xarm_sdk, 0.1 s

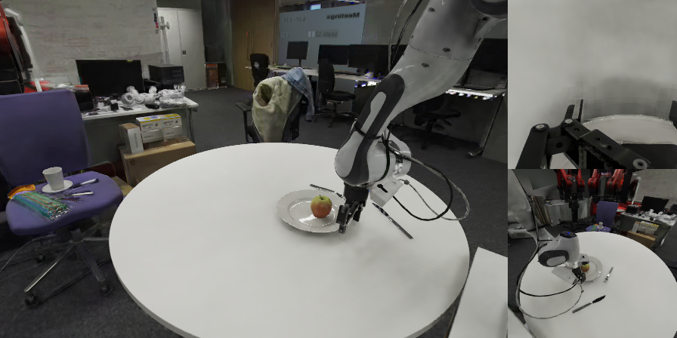R 465 -159 19, 1 1 -100, -1 100 1, 87. Camera 183 556 560, 63 -65 -43, -72 -69 -1
arm.set_servo_cartesian([465.5, -159.2, 18.9, 179.3, 0.8, -179.4])
arm.set_gripper_position(847)

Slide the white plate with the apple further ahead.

arm.set_servo_cartesian([496.4, -164.7, 8.8, 179.8, -0.6, -180.0])
arm.set_gripper_position(850)
